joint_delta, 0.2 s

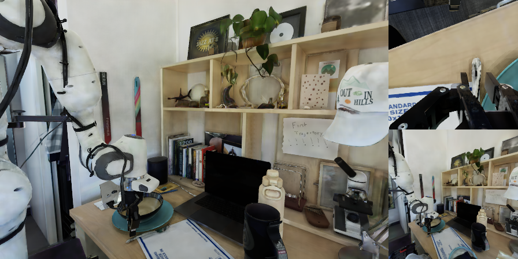R joints 16 -4 -3 -166 9 161 15, 329 79 53, -5 7 -100, 22 97 5, 28. Camera 73 -536 498, 67 74 -12, 74 -67 1

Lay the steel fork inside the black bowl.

R505509505496507529509501
